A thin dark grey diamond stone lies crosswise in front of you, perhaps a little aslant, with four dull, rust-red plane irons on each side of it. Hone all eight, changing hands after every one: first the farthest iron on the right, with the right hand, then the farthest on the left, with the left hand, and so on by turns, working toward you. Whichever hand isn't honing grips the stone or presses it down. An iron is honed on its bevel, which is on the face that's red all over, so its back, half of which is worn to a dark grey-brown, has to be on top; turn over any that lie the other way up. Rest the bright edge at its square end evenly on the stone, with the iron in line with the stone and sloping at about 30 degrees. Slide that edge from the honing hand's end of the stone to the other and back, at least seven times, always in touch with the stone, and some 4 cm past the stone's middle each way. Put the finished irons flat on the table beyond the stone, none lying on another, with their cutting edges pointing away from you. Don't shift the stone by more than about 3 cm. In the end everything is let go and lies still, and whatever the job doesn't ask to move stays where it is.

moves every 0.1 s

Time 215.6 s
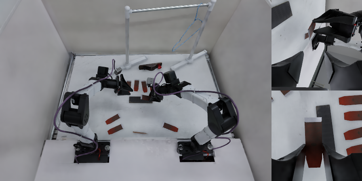C560 R514714365419558506509502600034 L487703372593535508535407498043

R477479507505491509490 L500506499
R478480506505491508490 L500505500
R479480505505492508490 L500504501
R479479506505492508490 L500502501
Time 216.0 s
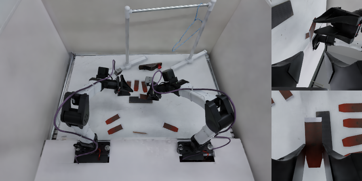C560 R511713367417555503504501600034 L487704371593536508536407498043

R481480505504492507490
R483481504504493507490
R486482502504494506490
R488484499503495505490
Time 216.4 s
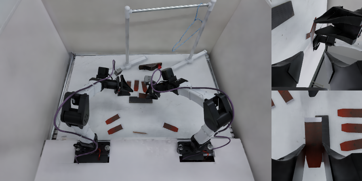C560 R510712368416554502502499600034 L487705371593537508537407499043

R489485500503496505490
R489485500502496504490
R490486500502497504490
R493489501502498503490
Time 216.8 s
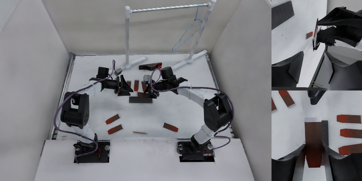C560 R507709368414551500499497600034 L487705371593537508537407499043

R498497500
hold
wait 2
R500502501
R499505503
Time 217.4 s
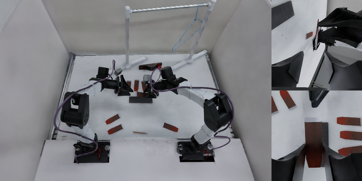C560 R506708368413550500498497600034 L487705371593537508537407499043

R498506504
R499506503
R499505502
R500502501
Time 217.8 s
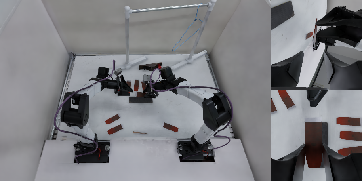C560 R506709369413550500498497600034 L487705371593537508537407499043

hold
hold
hold
R500502500
hold
hold
R500502500
R500502500
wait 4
L514506501
L527511502
L533514503
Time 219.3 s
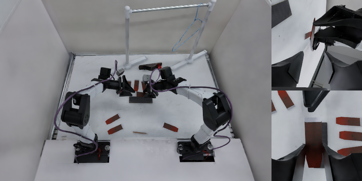C560 R506710369413550500498497600034 L492705370593536506536407498043

L531516507
L517514512500496501483
L506511513500495501483
L500509511500496501487
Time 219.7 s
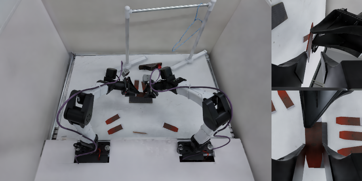C560 R506710369413550500498497600034 L498707370593535506536407498027

L499508508500497501500
L498509507500497501473
L498509507500497501473
L499505506500498500482
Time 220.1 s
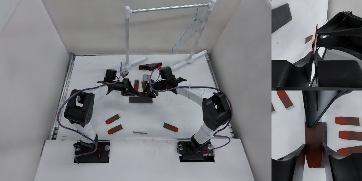C560 R506710369413550501499496600034 L497709371593537507537407500002

R501500498 L502498505
R501500497 L501498504
R500500497 L501498504
R500500497 L501498503
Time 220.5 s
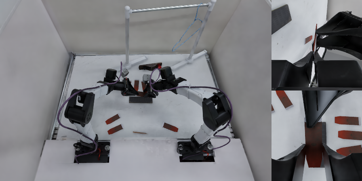C560 R506710370414550501499496600034 L497709371593536507536407500002

R500500497 L500498503
R500500497494500503531 L500498503506500498498
R501500497489501506531 L500499502510501497498
R501500497483502510530 L500500502516501494498
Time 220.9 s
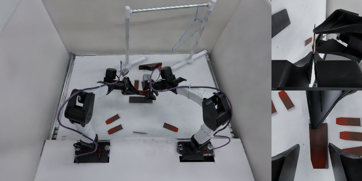C560 R505709369412548499499500600062 L498709373594534510534406495002

R503502501479504512500 L498503497518502493498
R504503503477505514500 L498503495519503492498
R505502504476505515500 L498498496522504491498
R504499504477505516500 L499495496523505491498
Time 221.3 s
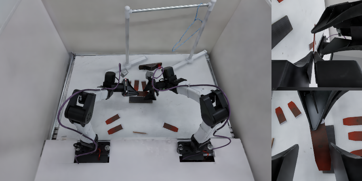C560 R506710369407537494502520598064 L498711373595526514529406480002

R503498503477505516500 L499495496524506490498
R503498503476505516500 L499496495524506490498
R504497503476504515500 L498498496524505490498
R504495505477504516500 L497499495524505491498
